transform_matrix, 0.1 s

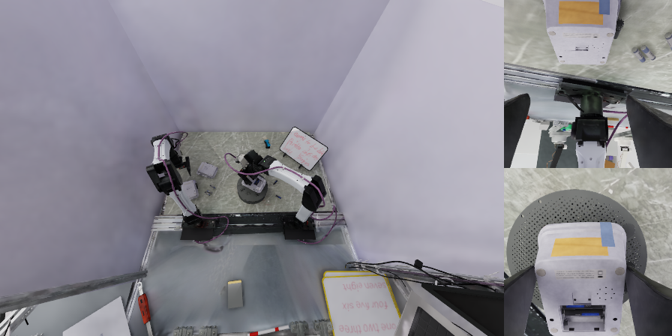R 247 2 154, 24 43 -87, 86 -51 -2, 86. L 250 425 145, -22 -8 -97, 36 -93 0, 96. Camera -160 12 972, 50 -3 -87, 1 -100 3
right matrix: 0.448 0.862 0.236 0.247 0.748 -0.506 0.429 0.002 0.490 -0.016 -0.872 0.154; gripper: 0.086
left matrix: 0.907 0.361 -0.218 0.250 0.352 -0.933 -0.080 0.425 -0.232 -0.005 -0.973 0.145; gripper: 0.096

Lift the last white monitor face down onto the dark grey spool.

right matrix: 0.634 0.663 0.398 0.240 0.548 -0.748 0.374 0.005 0.546 -0.019 -0.838 0.140; gripper: 0.046
